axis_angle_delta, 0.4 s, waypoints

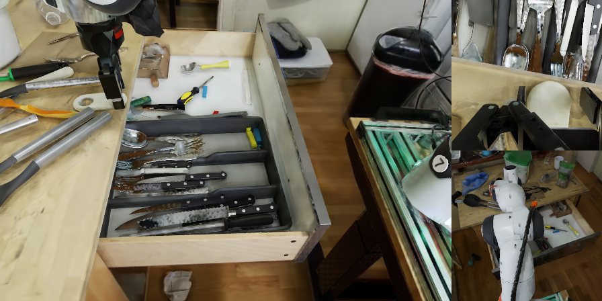R 695 -124 234, -2 0 -100, -25 97 1, 63. Camera 496 359 630, -4 -66 -75, -100 -1 6

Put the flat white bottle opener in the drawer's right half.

position: 1.9 0.4 -0.7; rotation: -0.07 -0.57 0.82 1.9; gripper: 6.2
